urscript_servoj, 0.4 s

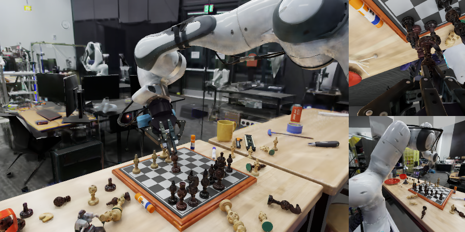R joints -29 34 39 -85 -1 72 -136, 496 68 160, -67 20 -71, -46 -87 18, 8. Camera 58 465 412, 72 -65 -24, -67 -74 3
servoj([-0.5062, 0.5941, 0.6733, -1.4875, -0.0088, 1.2574, -2.3762])
rq_move(229)

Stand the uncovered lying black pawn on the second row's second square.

servoj([-0.6051, 0.5867, 0.6951, -1.6314, 0.0146, 1.3692, -2.6164])
rq_move(254)
